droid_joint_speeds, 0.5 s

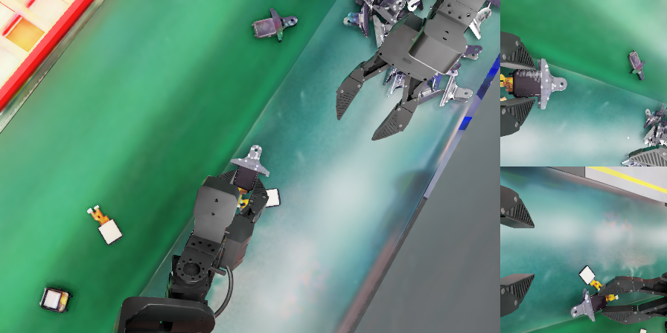R joints -102 -83 120 -135 -45 28 40, 317 -154 114, 0 57 -82, 100 0 0, 59. L joints -67 54 -85 -111 52 36 -22, 427 27 61, 17 -64 -75, -97 -23 -2, 37. Camera 366 102 707, 10 -16 -98, -84 -54 0

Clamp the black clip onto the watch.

[0.00, 0.00, 0.00, 0.00, 0.00, 0.00, 0.00, 0.45, 0.07, -0.03, 0.08, 0.30, 0.04, -0.20, 0.00, 0.75]
